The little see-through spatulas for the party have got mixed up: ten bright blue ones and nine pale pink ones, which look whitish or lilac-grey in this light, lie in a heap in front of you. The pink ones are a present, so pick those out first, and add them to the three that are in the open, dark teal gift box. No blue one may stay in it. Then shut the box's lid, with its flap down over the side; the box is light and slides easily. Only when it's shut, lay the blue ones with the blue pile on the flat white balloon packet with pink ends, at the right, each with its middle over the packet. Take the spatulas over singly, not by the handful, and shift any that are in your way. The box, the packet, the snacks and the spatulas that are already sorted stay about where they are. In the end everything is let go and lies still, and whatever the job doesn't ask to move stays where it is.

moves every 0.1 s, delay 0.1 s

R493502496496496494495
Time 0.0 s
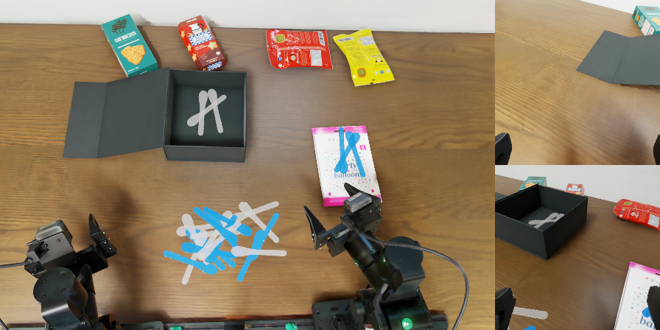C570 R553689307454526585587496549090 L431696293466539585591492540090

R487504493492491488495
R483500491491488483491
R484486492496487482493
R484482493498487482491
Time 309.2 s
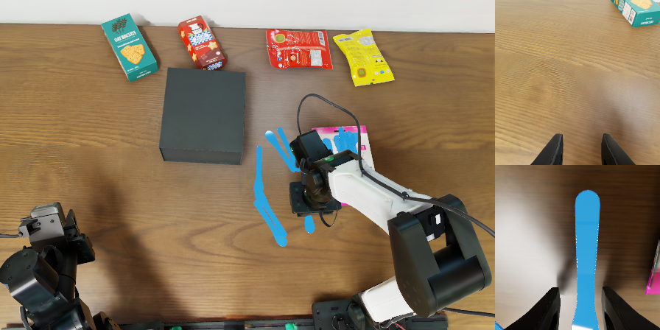C570 R551728311500600500600500509028 L429695298480546586597499523025

R502504498498500499472
R501503498499500499491
R501503498499500499491
R502492500499500499491
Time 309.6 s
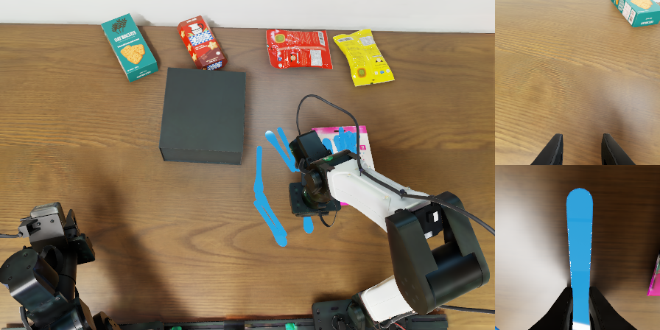C570 R551729311500600499600500509011 L429695298480546586597499523025

R501481502
R500466504
R496453512504500502491
R493444519508500503491
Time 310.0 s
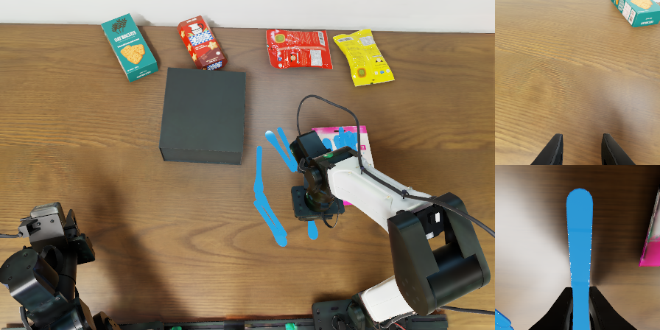C570 R553725306503600492600498509011 L429695298480546586597499523025

R493442519509500503491
R494458516508500503491
R495474514507500503491
R497485511505500502491
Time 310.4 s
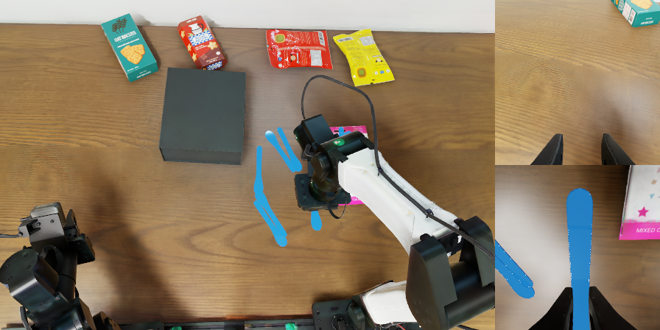C570 R552712309502600495600499509011 L429695298480546586597499523025

R497487509504500502491
R497487509505500502491
R497487509505500502491
R497489508504500502491
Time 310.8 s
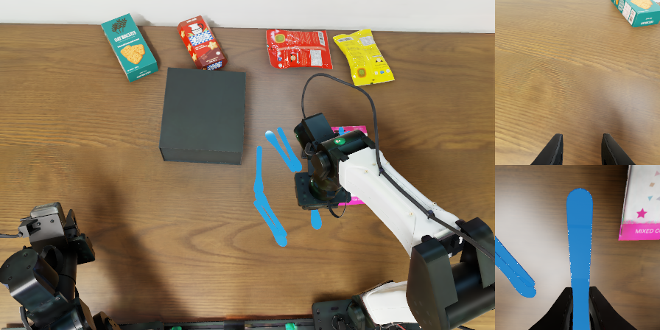C570 R552711310501600496600499509011 L429695298480546586597499523025

R498492506503500501491
R499496503
hold
hold
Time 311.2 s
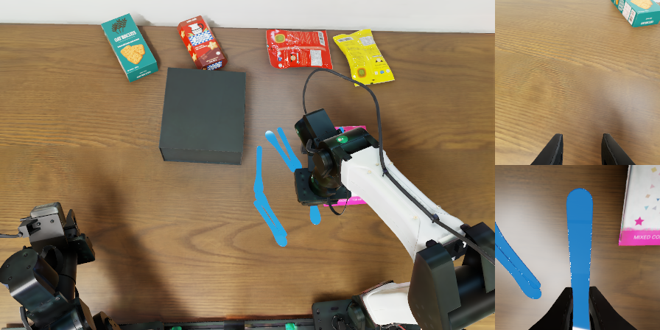C570 R551709311500600499600500509011 L429695298480546586597499523025

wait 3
R508501510
R516503520
R523505528
R524510528497499499491
R524512528497498499491
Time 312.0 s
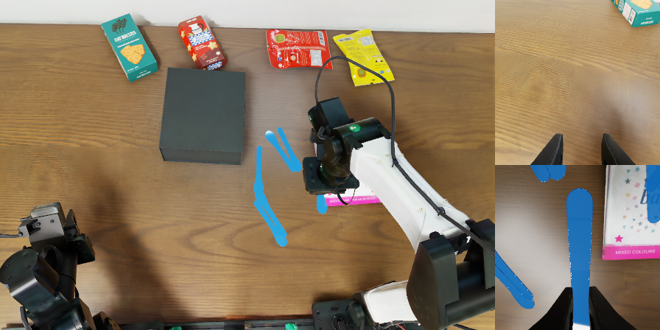C570 R556708318499600501600501507011 L429695298480546586597499523025

R524512529497497499491
R524513529498497499491
R523514529498497499491
R516513519498497500491
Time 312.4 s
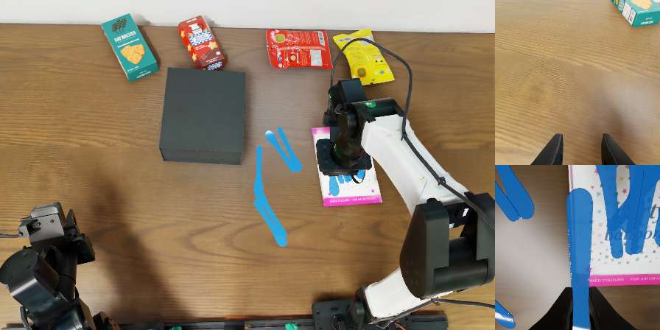C570 R563709328500600500600500507011 L429695298480546586597499523025

R513517516498497500491
R512520514
R512523514
R509519508497499500491
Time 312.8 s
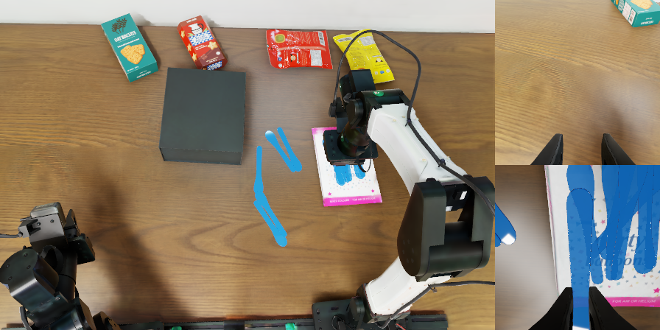C570 R568712334500600501600500509011 L429695298480546586597499523025

R506519505
R504519504
R504520502
R504521499496501500491
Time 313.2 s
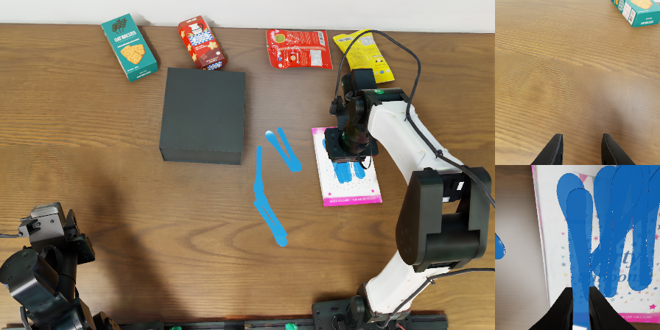C570 R569715337500600501600500510011 L429695298480546586597499523025

R504522497496501500491
R504523496496501500491
R504520494495501500491
R504521491494501500491
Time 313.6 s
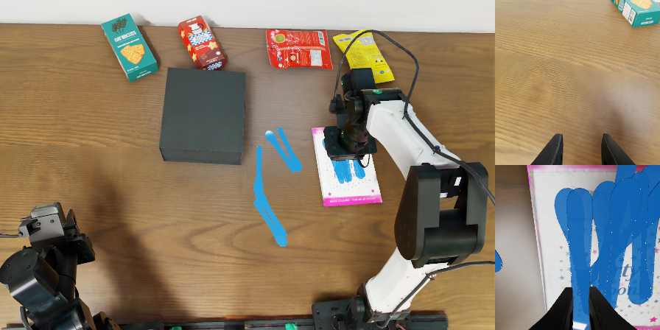C570 R569717339500600503600500510011 L429695298480546586597499523025

R504522490494501500491
R504521490495500500519
R503520489494500500519
R504520487493501500514
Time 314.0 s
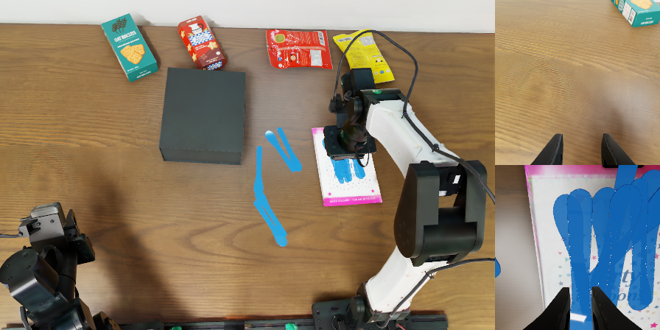C570 R569718340500600504600500510021 L429695298480546586597499523025

R504519487493501500500
R503519487493501500500
R503519487494501500500
R503516488495501500500
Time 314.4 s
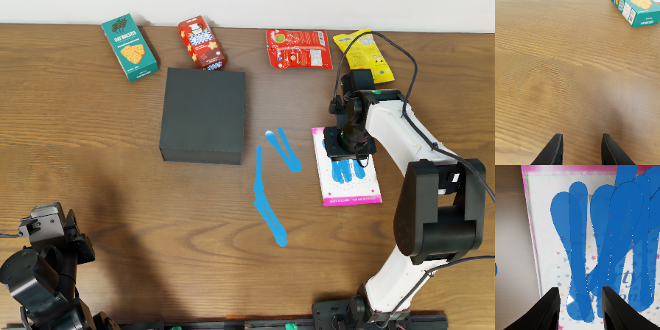C570 R569719339500600502600500510028 L429695298480546586597499523025

R502509493497500500500
R500503498
hold
hold
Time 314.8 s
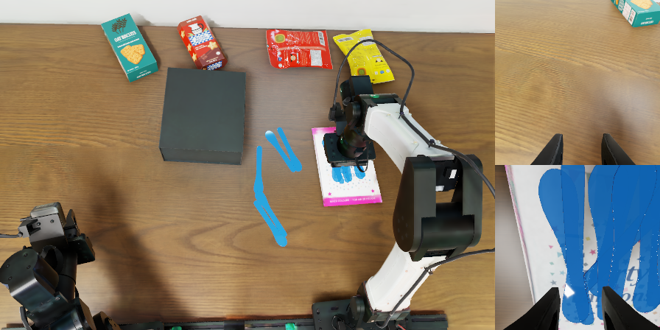C570 R570722336500600498600500509028 L429695298480546586597499523025

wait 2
R499478500500497500500
R498456499500495500500
R492446502503493500500
R485442511510492501500
R476454504510490501500
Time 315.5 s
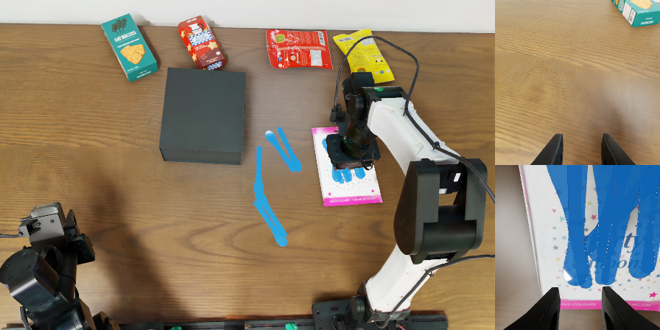C570 R570715332501600491599500513028 L429695298480546586597499523025

R467466497508488501500
R463477491506488501500
R464483486505490501500
R465488482504491501500
